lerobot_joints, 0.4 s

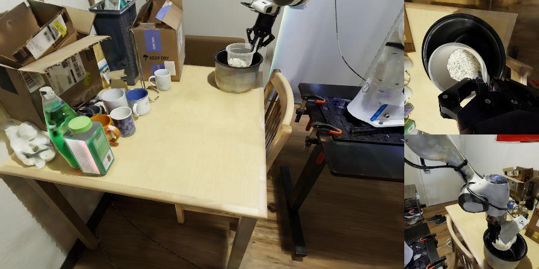R joints -26 3 -4 -141 15 154 -138, 455 -257 185, 21 1 -98, -98 -5 -21, 13. Camera 577 784 590, 9 -73 -68, -99 -12 0
{"j1.pos": -26.2, "j2.pos": 3.4, "j3.pos": -4.3, "j4.pos": -141.1, "j5.pos": 15.5, "j6.pos": 153.8, "j7.pos": -137.6, "grip.pos": 15}

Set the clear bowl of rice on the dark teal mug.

{"j1.pos": -26.3, "j2.pos": 7.5, "j3.pos": -3.8, "j4.pos": -140.0, "j5.pos": 17.7, "j6.pos": 156.7, "j7.pos": -139.9, "grip.pos": 0}
